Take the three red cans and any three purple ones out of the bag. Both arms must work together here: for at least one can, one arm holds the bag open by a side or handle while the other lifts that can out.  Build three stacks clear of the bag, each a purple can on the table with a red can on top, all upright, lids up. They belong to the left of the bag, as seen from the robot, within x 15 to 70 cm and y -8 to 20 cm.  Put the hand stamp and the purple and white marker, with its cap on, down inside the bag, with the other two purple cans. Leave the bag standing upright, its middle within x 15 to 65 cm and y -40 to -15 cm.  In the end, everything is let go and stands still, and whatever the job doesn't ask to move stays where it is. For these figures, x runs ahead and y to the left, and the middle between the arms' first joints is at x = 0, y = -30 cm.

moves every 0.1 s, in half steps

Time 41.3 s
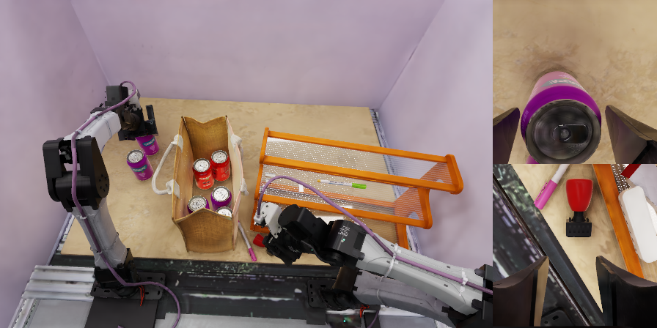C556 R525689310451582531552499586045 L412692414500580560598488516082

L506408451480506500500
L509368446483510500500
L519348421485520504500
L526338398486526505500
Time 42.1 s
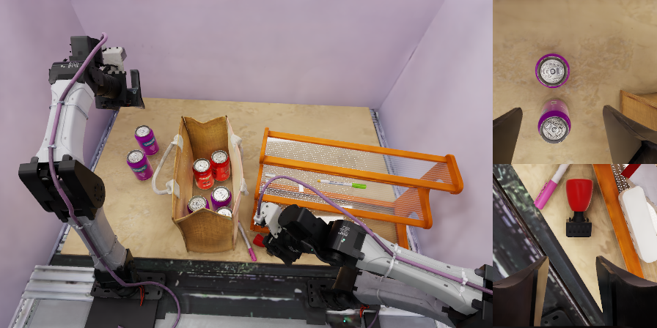C556 R525689310451582531552499586045 L416645404507576564600493498076

L607426348481528504500
L620454343480524503500
L627484336477520502500
L621502338475514503500
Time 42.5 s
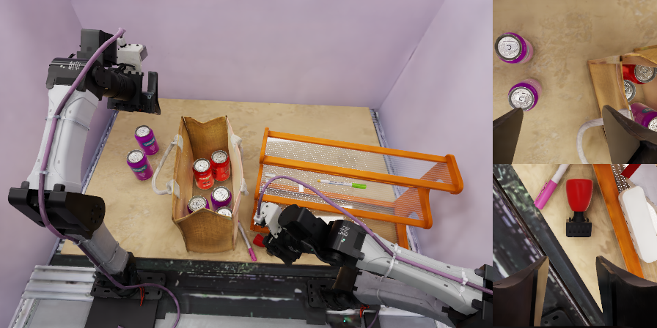C556 R525689310451582531552499586045 L437633386518576563598494480076

L615518342474508505500
L608524347472504506500
L605526350473502507500
L599522352474502509500
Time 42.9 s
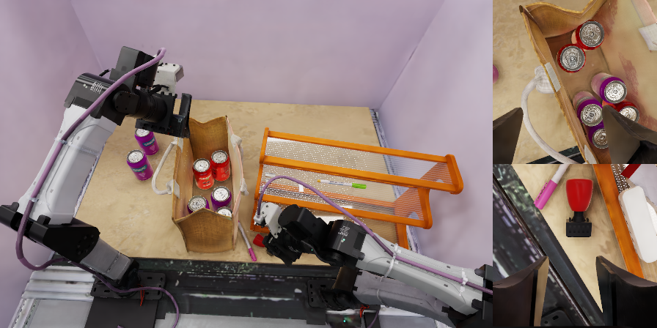C556 R525689310451582531552499586045 L461633366527579556594491467076

L594522355476502511500
L588520357477500512500
L590518363481502512500
L595510370486506511500
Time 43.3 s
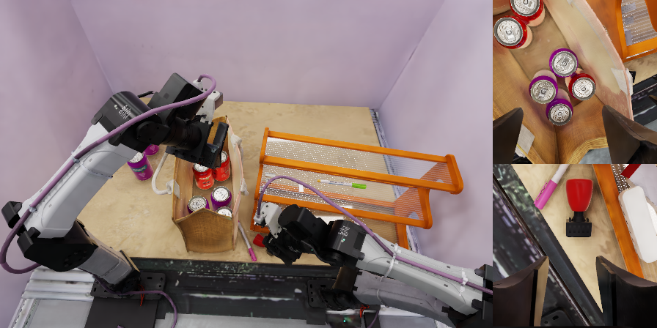C556 R525689310451582531552499586045 L482633344534582547589488456076

L573548421486504515500
L549592469485500524500
L508636517488494524500
L492650543496492518500
